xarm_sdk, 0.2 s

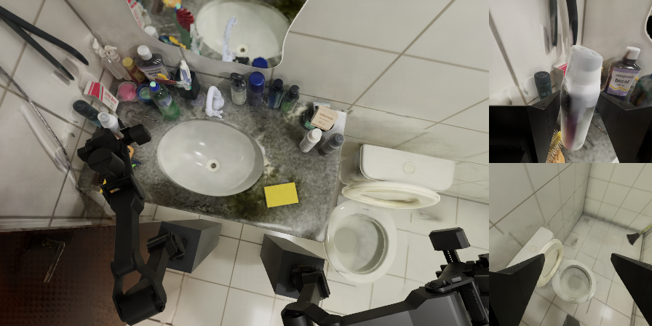R 158 -513 280, 35 -67 -66, -88 -47 1, 86. L 314 440 192, 78 57 -26, 59 -80 2, 39. Camera 148 9 927, 19 4 -98, 22 -98 0
right.set_servo_cartesian([158.3, -512.5, 280.0, 179.2, -49.1, -61.4])
right.set_gripper_position(850)
left.set_servo_cartesian([314.4, 439.8, 192.3, 176.4, -75.2, 39.8])
left.set_gripper_position(387)

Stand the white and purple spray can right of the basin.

right.set_servo_cartesian([158.2, -512.4, 280.0, 179.2, -49.1, -61.4])
left.set_servo_cartesian([326.0, 373.8, 191.5, 177.0, -75.3, 29.0])
left.set_gripper_position(0)
